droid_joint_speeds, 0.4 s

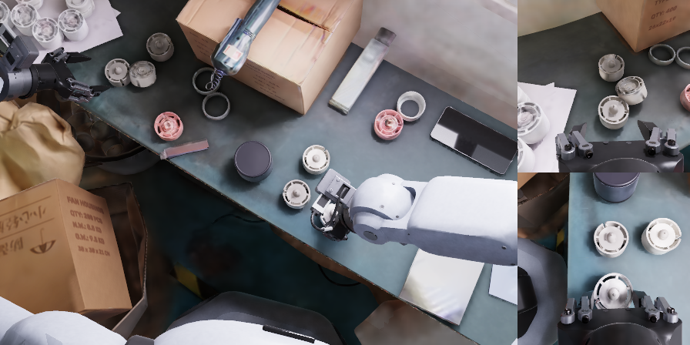R joints 35 63 -105 112 95 -36 14, 347 -57 58, 11 16 -98, 95 -31 5, 53. L joints 42 -26 2 -62 -33 11 49, 518 469 51, 47 -44 -77, -66 -75 3, 75. Camera 110 34 1329, 22 5 -97, 24 -97 0

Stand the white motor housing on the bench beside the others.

[0.11, 0.16, -0.21, -0.02, 0.11, 0.22, 0.01, 0.18, -0.14, -0.18, 0.11, 0.05, 0.20, 0.08, -0.13, 0.15]
